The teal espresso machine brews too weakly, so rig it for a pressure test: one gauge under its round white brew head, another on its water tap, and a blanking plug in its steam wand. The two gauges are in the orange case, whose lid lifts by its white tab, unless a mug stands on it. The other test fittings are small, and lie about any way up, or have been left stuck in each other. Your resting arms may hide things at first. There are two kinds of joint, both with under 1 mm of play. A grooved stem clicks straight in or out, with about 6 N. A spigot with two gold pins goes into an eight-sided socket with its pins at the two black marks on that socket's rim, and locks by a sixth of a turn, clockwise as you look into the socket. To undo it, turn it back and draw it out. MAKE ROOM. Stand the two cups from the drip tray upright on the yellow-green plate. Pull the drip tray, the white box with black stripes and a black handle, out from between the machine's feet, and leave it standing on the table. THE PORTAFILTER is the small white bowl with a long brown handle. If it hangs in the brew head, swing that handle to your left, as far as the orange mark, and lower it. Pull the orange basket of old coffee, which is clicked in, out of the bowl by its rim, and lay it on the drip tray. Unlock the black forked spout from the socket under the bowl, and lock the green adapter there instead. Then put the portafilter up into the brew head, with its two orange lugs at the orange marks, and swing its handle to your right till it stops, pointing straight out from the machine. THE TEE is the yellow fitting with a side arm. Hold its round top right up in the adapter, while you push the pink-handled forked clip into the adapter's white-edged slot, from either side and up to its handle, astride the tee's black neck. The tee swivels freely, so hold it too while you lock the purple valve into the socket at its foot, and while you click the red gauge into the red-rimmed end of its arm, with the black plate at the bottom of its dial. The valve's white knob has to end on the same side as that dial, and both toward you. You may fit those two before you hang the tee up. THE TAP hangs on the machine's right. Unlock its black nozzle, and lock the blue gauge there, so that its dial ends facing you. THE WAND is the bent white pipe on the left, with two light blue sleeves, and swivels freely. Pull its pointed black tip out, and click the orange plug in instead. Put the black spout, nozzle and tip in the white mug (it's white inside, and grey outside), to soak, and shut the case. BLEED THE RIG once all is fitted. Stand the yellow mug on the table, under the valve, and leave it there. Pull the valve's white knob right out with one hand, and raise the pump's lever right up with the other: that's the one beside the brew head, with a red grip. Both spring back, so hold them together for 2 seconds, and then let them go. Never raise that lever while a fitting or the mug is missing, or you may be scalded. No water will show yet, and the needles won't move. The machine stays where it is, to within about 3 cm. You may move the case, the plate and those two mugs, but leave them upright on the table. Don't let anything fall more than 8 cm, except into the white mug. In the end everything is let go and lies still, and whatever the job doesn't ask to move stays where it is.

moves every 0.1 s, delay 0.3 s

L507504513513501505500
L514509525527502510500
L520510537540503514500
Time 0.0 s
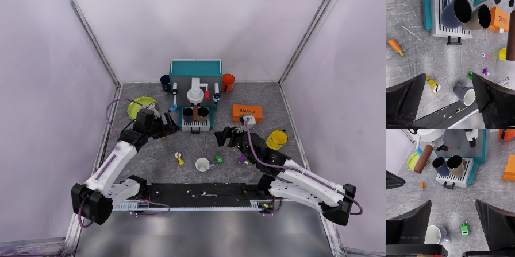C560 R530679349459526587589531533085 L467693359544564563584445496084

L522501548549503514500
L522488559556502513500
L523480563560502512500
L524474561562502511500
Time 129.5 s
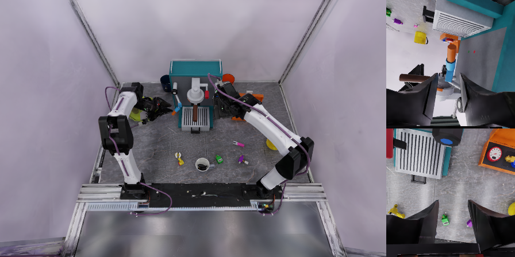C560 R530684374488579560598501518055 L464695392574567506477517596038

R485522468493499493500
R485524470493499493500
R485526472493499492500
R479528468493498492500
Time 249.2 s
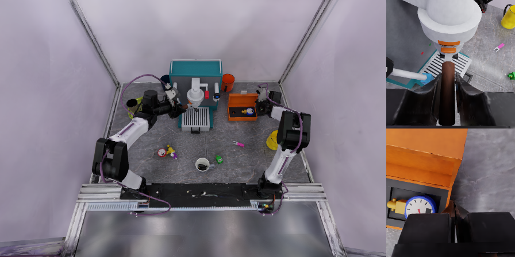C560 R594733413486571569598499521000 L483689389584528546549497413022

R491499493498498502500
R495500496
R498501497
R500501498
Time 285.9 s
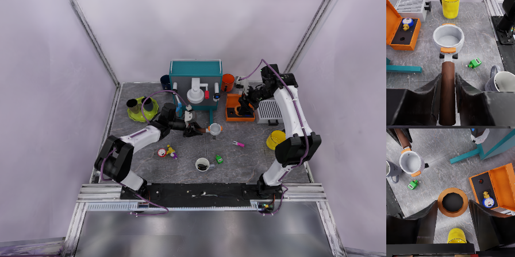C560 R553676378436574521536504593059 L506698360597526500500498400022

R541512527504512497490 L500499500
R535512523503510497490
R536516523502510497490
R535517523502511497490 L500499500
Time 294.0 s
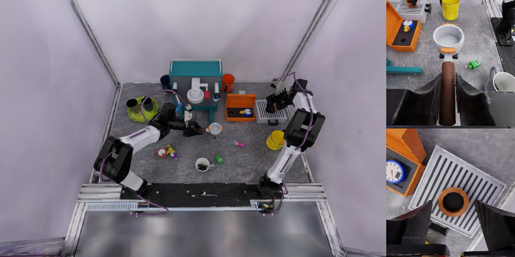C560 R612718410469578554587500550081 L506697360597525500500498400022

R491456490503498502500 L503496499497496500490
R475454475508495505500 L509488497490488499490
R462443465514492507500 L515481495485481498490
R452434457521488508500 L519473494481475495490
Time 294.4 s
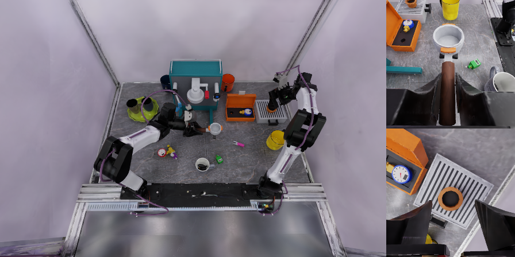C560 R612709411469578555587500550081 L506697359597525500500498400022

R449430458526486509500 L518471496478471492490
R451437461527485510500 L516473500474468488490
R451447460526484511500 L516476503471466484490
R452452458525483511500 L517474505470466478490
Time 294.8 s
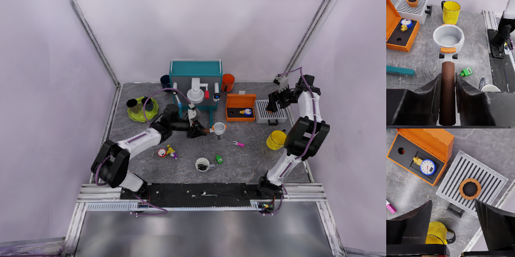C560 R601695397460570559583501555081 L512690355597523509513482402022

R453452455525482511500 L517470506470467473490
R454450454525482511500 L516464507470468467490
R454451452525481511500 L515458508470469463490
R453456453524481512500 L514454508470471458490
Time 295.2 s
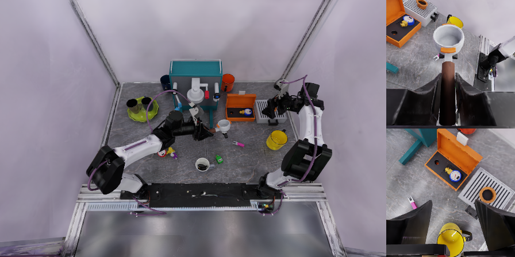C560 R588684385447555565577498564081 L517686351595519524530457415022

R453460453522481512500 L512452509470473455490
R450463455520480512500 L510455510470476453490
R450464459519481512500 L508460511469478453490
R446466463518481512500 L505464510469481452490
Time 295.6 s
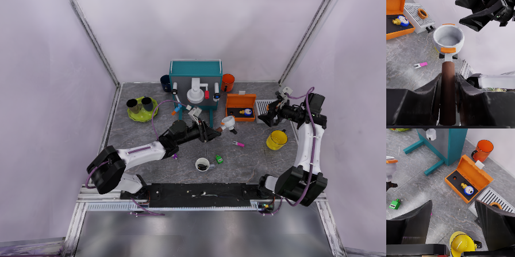C560 R576671370434535566568490573081 L524678348591504542531427439022

R442468466516480512500 L502463509470483450490
R457474478512485509500 L495468510479486460490
R477480490508491506500 L489474512487488471490
R493487501504497504500 L485476512494490481490
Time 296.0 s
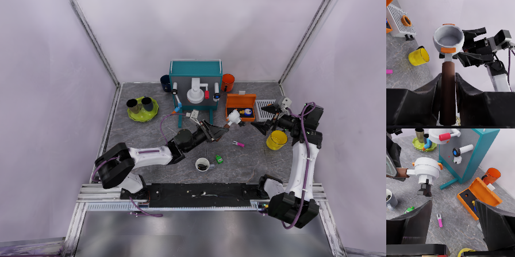C560 R562662358422517560557482580081 L531670347582488556508406467022

R499497504500499503500 L486480509497492486490
R499501503 L488486508499493490490
R499501502 L490488507499494492490
R499502502 L491491505500495494490
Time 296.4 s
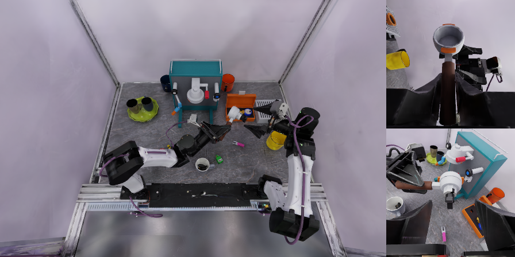C560 R553656353416507553551476583081 L532666348574480564489402481022

L494495503500497496490
L497498501
L499502499
L500505499
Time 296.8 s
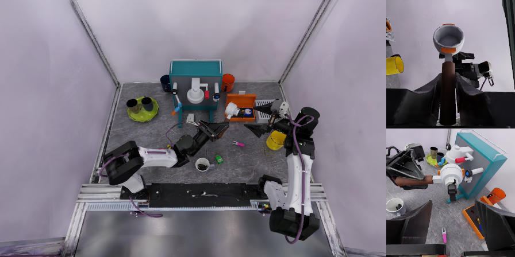C560 R554656354415506553551478583081 L530663350569475568483403482022

L501506499
L502505499
L502503499
L502503499
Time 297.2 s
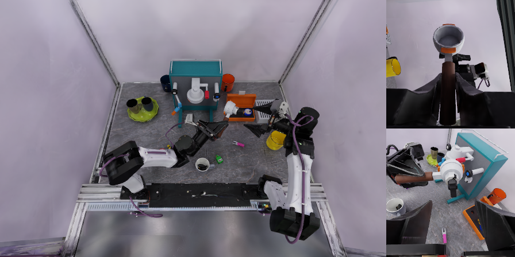C560 R553656354415505553550478584081 L529662350567473569481404481022

L502502499
L502503499
L502502499
L502502499
L502502499
L502502499
L501502499
L501502499
L501502500
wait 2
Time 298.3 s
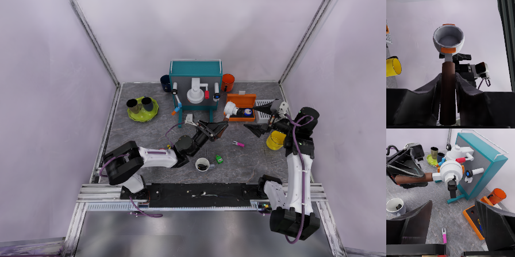C560 R553656354415505553550478584081 L529663350568474569482403481022

hold
hold
hold
R493502503501499500460
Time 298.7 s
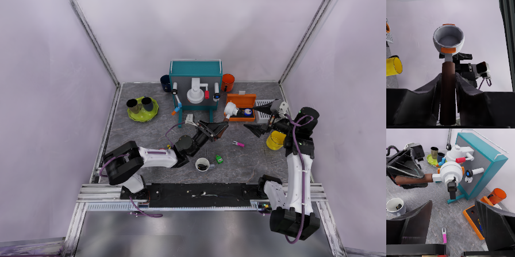C560 R553656354415506552550478584081 L530663350568475568482403482022

R488504507501498500460
R489503508501498500469
R494499510
R498498512502503500500
R496498512502503500500
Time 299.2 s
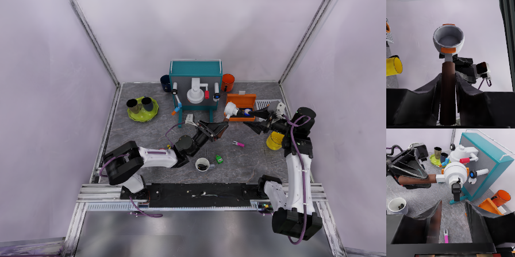C560 R550657353413506549547479586042 L530663350568475568483403482022

R495498512501503500500
R495498512501503500500
R496498513501504500500
R496497513501504500500
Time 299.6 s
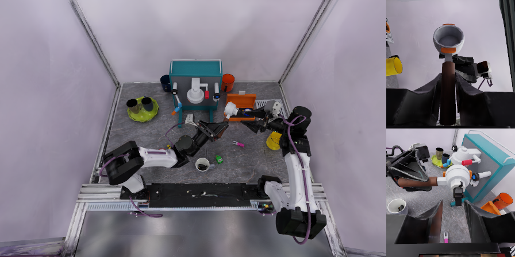C560 R547658355412506547545478586040 L530663350568475568483403482022

R496496512502504500500
R497497511501503500500
R499496509501503501500 L502499497
R500496507 L502499496
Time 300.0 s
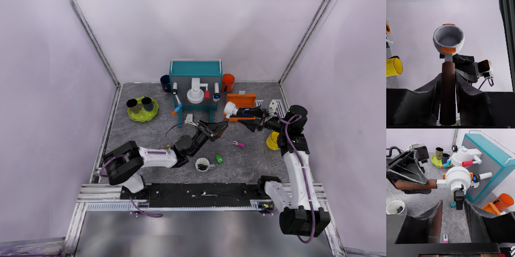C560 R545658356412506548545478586040 L529663351568475569483403482022

R500496506 L503499495
R500496505 L503499495
R500496505 L503499495
R500496505 L503499495
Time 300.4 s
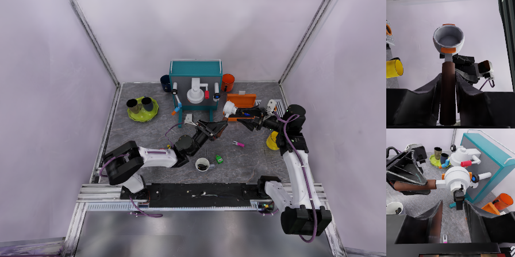C560 R545658357413507549547478586040 L529663351567475570483403482022

R501497504 L503499495
R501497504 L503500495
R501498502 L503500496
L498500503
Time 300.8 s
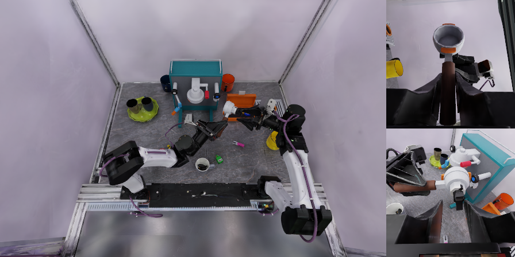C560 R544658358413506550548479585040 L529663351566475570483403482022

L494500510499495500490
R501502499 L494500510499495500490
R501502500 L495500509499496500490
R501502500 L496500507499496500490
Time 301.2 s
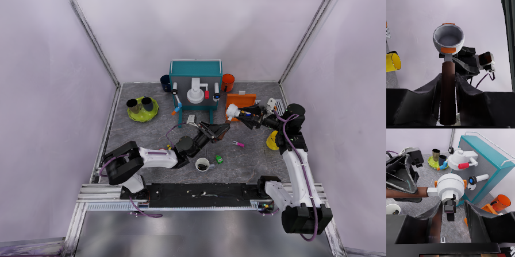C560 R544657359413505550548477585040 L531663348571474566482403482022

R501502500 L496500507499496500490
R501502500 L496500507500496500490
R501502499 L497500505
R501502500 L498499503
R501502499
hold
R500501499500500500460
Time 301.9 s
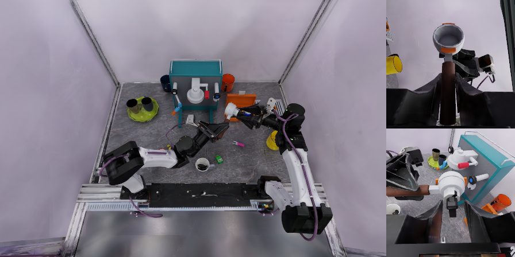C560 R544658359414505550548478585040 L530663349569475568483403482022

R500501499500500500460
R500500499500500500474
R500499499500500500481
R499499499500499500481
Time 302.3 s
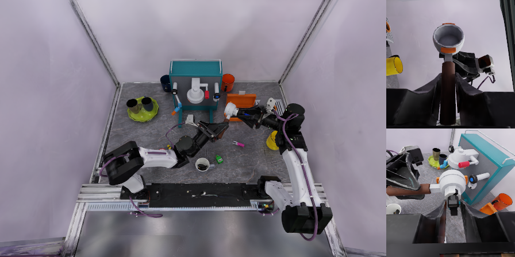C560 R545658359414506550548479585019 L530663350568475568483403481022

R499499499501499500481
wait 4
R500500499512499493490
R500501499523499486490
R500501499533499480490
R500502500539499477490
R500502502541499476490
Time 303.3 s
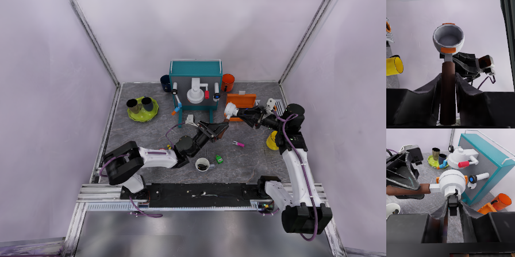C560 R545658359414506550547475584019 L530663350569475568483403481022

R500502502541499475490
R500503503541499475490 L499499501
R500503503542499475490 L499499501
R500503503542499475490
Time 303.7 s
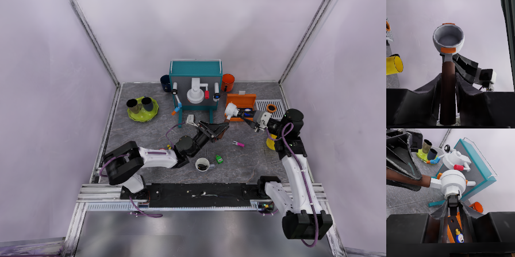C560 R545658359414505551537438569019 L530663349569475568483403481022

R500502503542499474490 L499498501
R499501503532500480490 L499498500
R498499502522499486490 L499498501
R500498502512500493490 L499498501
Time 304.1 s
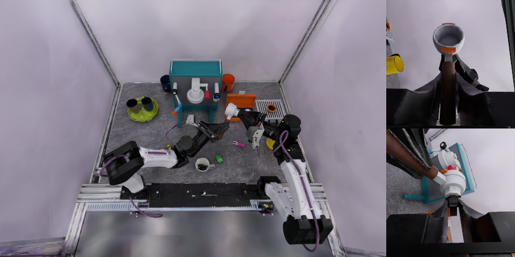C560 R545658358414505551518410539019 L530664349569475567483403481022

R501498501506500497490 L499498500
R505499499501500500490
R508498497498501501490
R514498492497500502490
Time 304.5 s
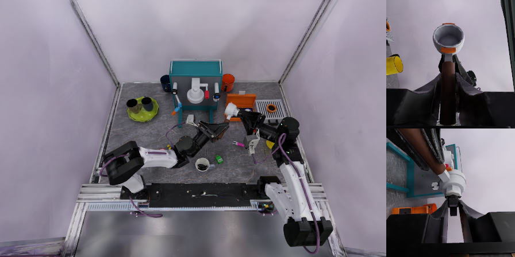C560 R545658358415506552505402519019 L530663349569475568483403481022

R520499490494501503490
R516501492494501503490
R506500493495498502490
R496499494496496502490 L501503499
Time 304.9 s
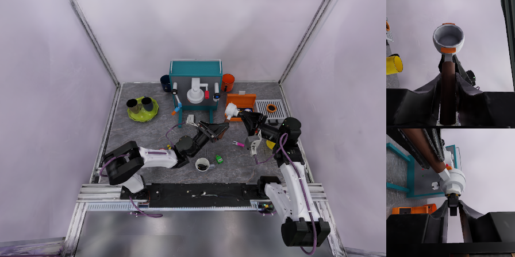C560 R548658357415505552506402520019 L530663349569474568483403481022

R496498496497497501490 L502503499
R498497499 L502503499
R498496499 L502503499
R498495499 L502503499
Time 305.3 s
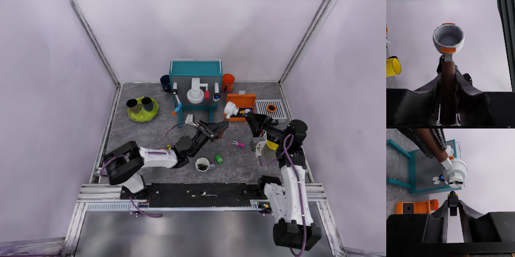C560 R551658356416505554508403522019 L530662350568473569482404480022

R498494500 L502503499
R499496500 L502503499
R499498500 L501503499
L501502499
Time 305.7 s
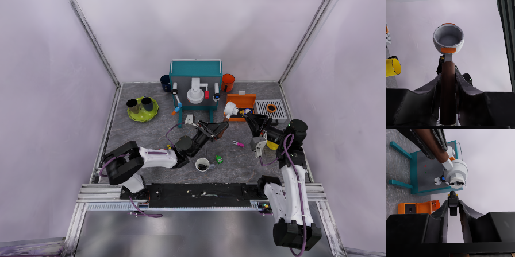C560 R551658355415506553508403523019 L530662350568473569482404480022

hold
hold
hold
hold
